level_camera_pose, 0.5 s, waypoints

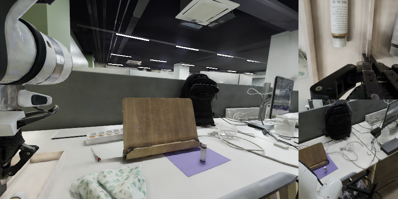R -304 224 227, -1 100 -1, -92 -1 -39, 5. Camera 305, 0 10 100, 100 -5 0
R424556307499600499408499461005

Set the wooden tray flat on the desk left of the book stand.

R406564306500600499408500461000
